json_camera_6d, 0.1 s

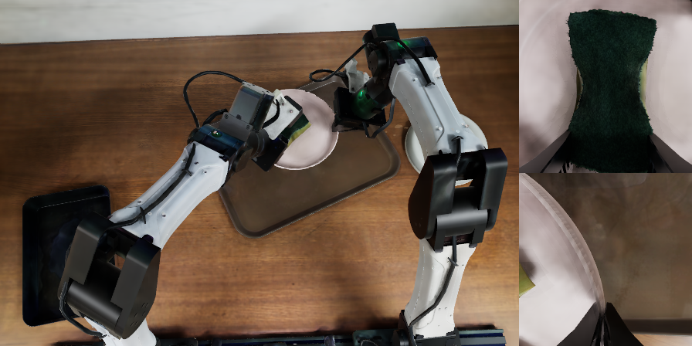R 159 -94 882, -36 36 86, 93 11 35, 3. L 28 -67 861, 39 -12 91, 74 63 -23, 43. Camera 916, -1 -35 -94
{"right": {"position": [0.159, -0.094, 0.882], "rotation": [-0.035, -0.925, 0.378, 0.931, 0.107, 0.349], "gripper": 0.003}, "left": {"position": [0.028, -0.067, 0.861], "rotation": [0.551, -0.763, -0.338, 0.737, 0.635, -0.232], "gripper": 0.043}}

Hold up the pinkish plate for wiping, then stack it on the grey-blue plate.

{"right": {"position": [0.163, -0.094, 0.883], "rotation": [-0.048, -0.926, 0.375, 0.937, 0.089, 0.339], "gripper": 0.000}, "left": {"position": [0.027, -0.073, 0.872], "rotation": [0.665, -0.642, -0.383, 0.570, 0.767, -0.296], "gripper": 0.028}}
